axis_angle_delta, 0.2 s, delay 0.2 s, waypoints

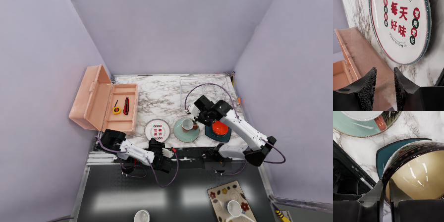R 167 -198 200, 25 10 -96, 88 -45 18, 7. L 89 127 88, 85 -14 -51, -52 -2 -86, 27. Camera -167 41 950, 49 0 -87, -1 -100 0

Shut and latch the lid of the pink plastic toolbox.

right position: 0.0 -0.1 -0.1; rotation: -0.41 -0.44 -0.80 0.3; gripper: 0.0
left position: 6.0 1.0 7.0; rotation: -0.33 0.54 0.77 14.4; gripper: 3.4
